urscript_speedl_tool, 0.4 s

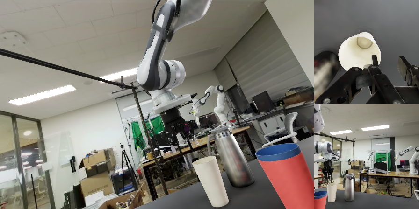R 88 64 589, 8 100 -3, -100 8 3, 36. Camera 272, 7 -21 97, 95 32 0

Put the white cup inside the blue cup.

speedl(in_tool([0.000, -0.001, -0.001, 0.02, 0.00, 0.00]), a=5)
rq_move(151)
